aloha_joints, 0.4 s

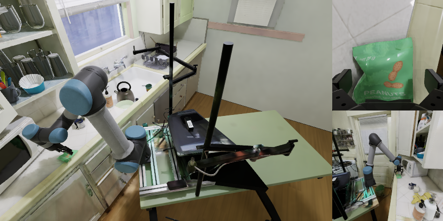R joints -198 -73 122 -133 -106 98, 455 -76 47, -17 -23 -96, -90 43 6, 85. Camera -62 674 954, -13 -75 -65, -99 17 0
[-3.454, -1.280, 2.131, -2.324, -1.842, 1.714, 1.00]

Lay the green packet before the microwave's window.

[-3.462, -1.228, 2.152, -2.396, -1.842, 1.714, 1.00]
